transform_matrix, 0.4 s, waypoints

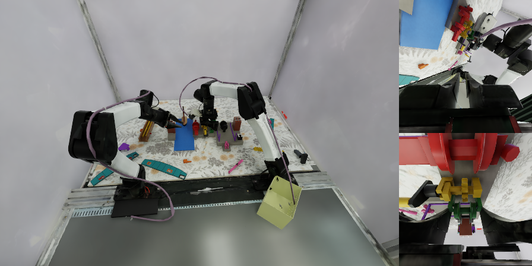R 369 -77 58, 1 -1 -100, 100 -1 1, 72. L 255 118 177, 34 -72 -60, 49 -41 77, 17. Camera -381 67 707, 73 -6 -69, -8 -100 0
right matrix: 0.013 1.000 0.008 0.369 1.000 -0.013 -0.010 -0.077 -0.009 0.008 -1.000 0.058; gripper: 0.072
left matrix: 0.805 0.485 0.342 0.255 0.556 -0.414 -0.721 0.118 -0.208 0.770 -0.603 0.177; gripper: 0.017

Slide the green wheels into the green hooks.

right matrix: 0.011 1.000 0.006 0.369 1.000 -0.010 -0.009 -0.073 -0.009 0.006 -1.000 0.058; gripper: 0.067
left matrix: 0.805 0.484 0.343 0.255 0.556 -0.413 -0.722 0.118 -0.208 0.772 -0.601 0.177; gripper: 0.018
